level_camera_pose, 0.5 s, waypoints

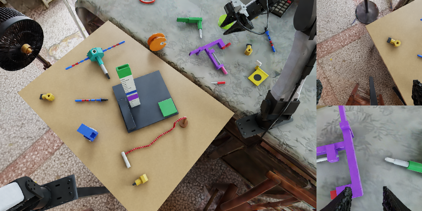R 252 620 571, -69 72 -10, -27 -13 95, 34. L -520 401 198, -15 89 43, 94 -1 33, 94. Camera 709, -2 93 37, 100 2 0
R563655393431572490473487595034 L370600299485589543594499533094

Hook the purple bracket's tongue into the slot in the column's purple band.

R563657388435576495469480593034
